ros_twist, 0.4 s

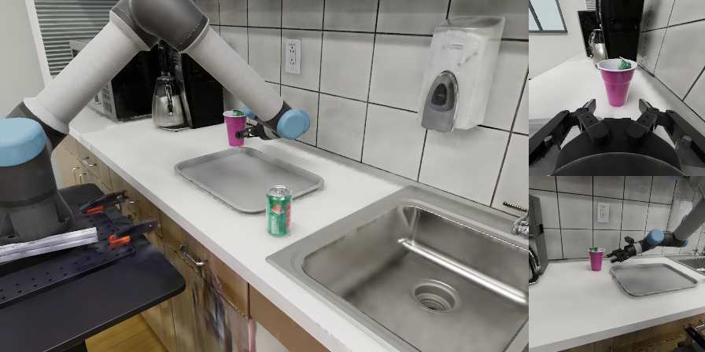R 714 178 65, 5 94 -35, 100 -5 0, 85. Camera -69 -855 467, 59 70 -40, 77 -64 0

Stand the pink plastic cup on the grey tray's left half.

twist: {linear: {x: 0.009, y: 0.120, z: 0.001}, angular: {x: 0.00, y: -0.01, z: 0.00}}
gripper: {position: 0.079}
